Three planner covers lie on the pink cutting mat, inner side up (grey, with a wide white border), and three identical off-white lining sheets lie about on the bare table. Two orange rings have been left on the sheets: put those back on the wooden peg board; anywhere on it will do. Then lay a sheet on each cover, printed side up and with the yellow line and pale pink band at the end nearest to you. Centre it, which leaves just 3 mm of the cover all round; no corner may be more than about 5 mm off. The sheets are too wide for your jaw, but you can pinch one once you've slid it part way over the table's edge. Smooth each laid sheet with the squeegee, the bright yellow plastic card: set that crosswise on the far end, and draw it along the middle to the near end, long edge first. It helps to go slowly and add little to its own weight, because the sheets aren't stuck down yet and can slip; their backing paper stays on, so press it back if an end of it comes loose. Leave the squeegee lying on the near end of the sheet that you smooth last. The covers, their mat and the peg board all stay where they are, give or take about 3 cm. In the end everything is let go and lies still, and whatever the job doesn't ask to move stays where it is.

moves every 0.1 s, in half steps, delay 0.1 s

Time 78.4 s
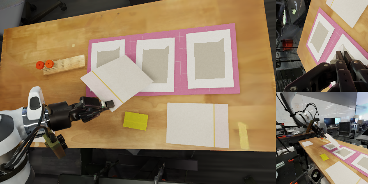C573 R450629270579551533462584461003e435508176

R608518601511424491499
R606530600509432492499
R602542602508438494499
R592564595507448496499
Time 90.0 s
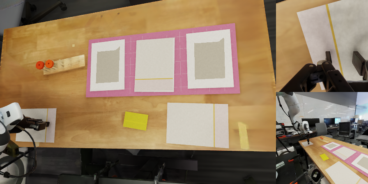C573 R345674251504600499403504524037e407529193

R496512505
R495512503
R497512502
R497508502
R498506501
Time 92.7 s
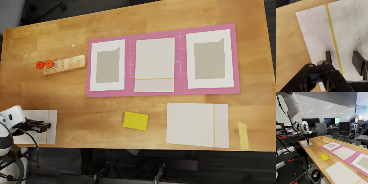C573 R348675248504600500403503524037e408528192

R566502437
R567502438
R567502438
R567502438
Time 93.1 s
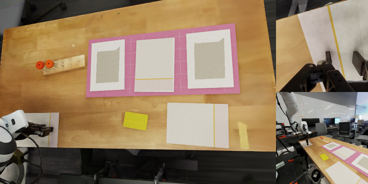C573 R351675244503600500403503524037e409526190

R568502440
R566502441
R566500441
R568500443
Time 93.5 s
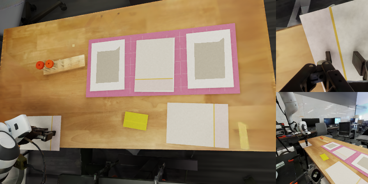C573 R355675240504600500403503524037e411523188

R568500443
R568500443
R568498443
R566498444
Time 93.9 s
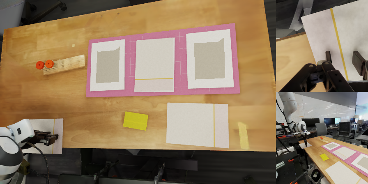C573 R359675236504600500403504524037e412521187

R564498445
R559498451
R553498457
R548498463
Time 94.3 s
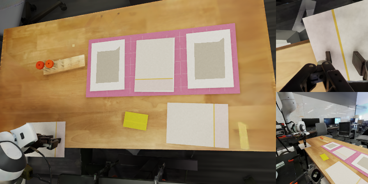C573 R361675233504600500403504524037e413520186

R542498469
R539498472
R538498474
R538498474
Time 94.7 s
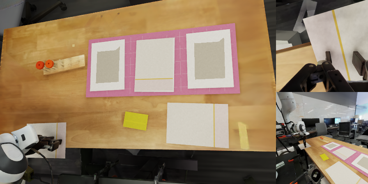C573 R362675232504600500403504524037e414519185

R535498477
R530498480
R525498483
R518498488
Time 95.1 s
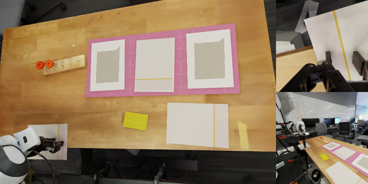C573 R365675230505600499403505524037e415518184

R513498491
R507498496
hold
hold
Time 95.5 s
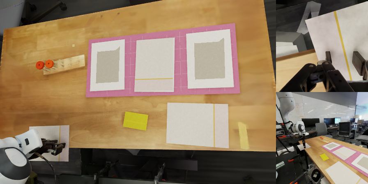C573 R367675228505600499403505524037e415518184

R498498504
R496498505
R496498505
R496498505
R496498505
R496498505
R496498505
R496498505
R498502504
R498504504
R499506503
R499508503
R499508503
R499508503
R499508503
R499508503
R499508503
R499508503
R499508503
R499508503
R498508501
R498508501
R498508501
R498508501
R498508501
R499508503
R499508503
R499508503
R501508504
R501508504
R501508504
R501508504
R501508504
R501508504
R501508504
R501508504
R501508504
R501508504
R501508504
R501508504
R501508504
R501508504
R499508506
R499508506
R500508507
R500508507
R500508507
R500508507
R500508507
R500508507
R499508506
R499508506
R499508506
R499508506
R499508506
R499508506
R499508506
R499508506
R499508506
R500508507
R500508507
R500508507
R500508507
R500508507
R500508507
R500508507
R500508507
R500508507
R500508507
R500508507
R500508507
R500508507
R500508507
R500508507
R500508507
R500508507
R500508507
R499508510
R499508510
R499508510
R499508510
R499508510
R500508507
R500508507
R500508507
R500508507
R500508507
R500508507
R500508507
R500508507
R500508507
R500508507
R500508507
R501506504
R499506503
R499504498
R499504496
R500504493
R499502491
R499502491
R501502490
R499502491
R499502491
R499502491
R501502490
R501502490
R501502490
R501502490
R501502490
R501502490
R501502490
R501502490
R501502490
R498502489
R498502489
R499502488
R499502488
R498502489
R499502488
R499502488
R499502488
R499502488
R499502488
R499502488
R499502488
R499502488
R499502488
R499502488
R499502488
R499502488
R499502488
R499502488
R499502488
R499502488
R499502488
R499502488
R499502488
R499502488
R499502488
R499502488
R499502488
R499502488
R499502488
R499502488
R499502488
R499502488
R499502488
R498502487
R498502487
R498502487
R498502487
R498502487
R498502487
R498502487
R498502487
R498502487
R498502487
R498502487
R498502487
R498502487
R498502487
R498502487
R498502487
R498502487
R498502487
R500502486
R500502486
R500502486
R500502486
R500502486
R500502486
R500502486
R500502486
R500502486
R500502486
R500502486
R500502486
R500502486
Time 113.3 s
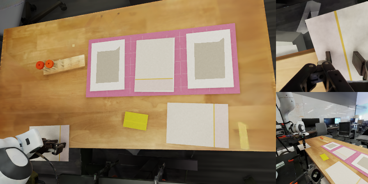C573 R367675229505600499403505523037e416517183

R500502486
R500502486
R500502486
R500502486
R499502484
R499502484
R499502484
R499502484
R499502484
R499502484
R499502484
R499502484
R499502484
R499502484
R499502484
R499502484
R499502484
R499502484
R499502484
R499502484
R499502484
R499502484
R499502484
R499502484
R499502484
R499502484
R499502484
R499502484
R499502484
R499502484
R499502484
R499502484
R499502484
R499502484
R499502484
R499502484
R499502484
R499502484
R499502484
R498502482
R498502482
R498502482
R498502482
R498502482
R498502482
R498502482
R498502482
R498502482
R498502482
R498502482
R498502482
R498502482
R498502482
R498502482
R498502482
R498502482
R498500482
R498500482
R498500482
R498498482
R498498482
R498498482
R498498482
R498498482
R498498482
R498498482
R498498482
R498498482
R498498482
R498498482
R498498482
R498498482
R498498482
R498498482
R498498482
R498498482
R498498482
R498498482
R498496482
R498496482
R498494482
R498494482
R498492482
R499492484
R498490482
R498488482
R498488482
R498486482
R498486482
R498484482
R498484482
R498484482
R498484482
R498484482
R499484484
R499486484
R498486489
R499488496
R497492499
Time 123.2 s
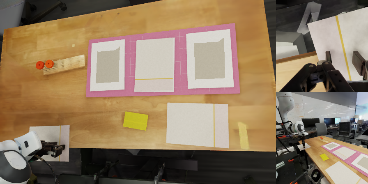C573 R367673227505600499403505522037e416517182

hold
hold
hold
hold
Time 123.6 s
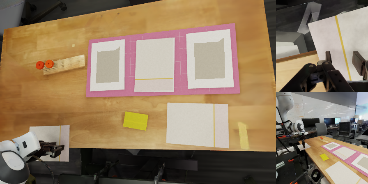C573 R367673227505600499403505523037e417516182

hold
hold
hold
hold
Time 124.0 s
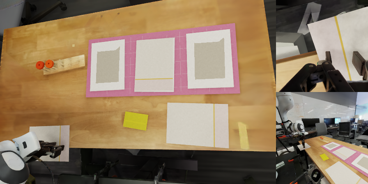C573 R367673226505600499403505524037e417516181

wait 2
R499496503
R498490501
R503476498493498504500
R507460493489496509500
R520448484481490525500
R538440477475484538500
R552452473477480544500
